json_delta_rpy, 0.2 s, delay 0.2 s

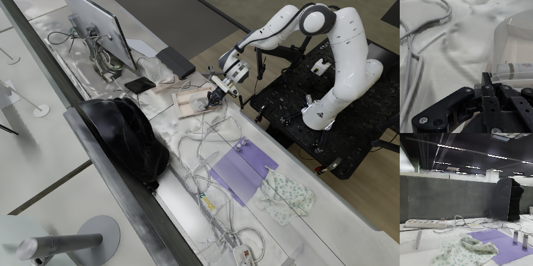R 408 -514 56, 84 -7 -54, -10 -100 -2, 6. Camera 894 -30 1032, -30 -34 -89, -75 66 0

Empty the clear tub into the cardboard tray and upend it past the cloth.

{"arm": {"position": {"x": -1.1, "y": 0.2, "z": -1.2}, "rotation": {"roll": -0.1, "pitch": -1.7, "yaw": 0.0}, "grip": 0.00}}
